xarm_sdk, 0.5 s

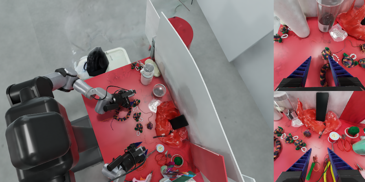R 375 -222 97, 74 20 -64, 27 -96 1, 58. L 418 113 71, 65 2 -76, 2 -100 -1, 62. Camera 366 -113 1284, 8 21 -97, 93 -36 0
right.set_servo_cartesian([375.0, -222.3, 96.8, 179.1, -50.1, 16.4])
right.set_gripper_position(473)
left.set_servo_cartesian([418.2, 113.4, 70.6, -179.2, -40.6, 0.7])
left.set_gripper_position(507)

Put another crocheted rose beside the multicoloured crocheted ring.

right.set_servo_cartesian([354.9, -246.0, 105.0, 179.8, -49.9, 8.0])
right.set_gripper_position(472)
left.set_servo_cartesian([436.8, 176.0, 73.5, -178.5, -46.0, 9.6])
left.set_gripper_position(463)
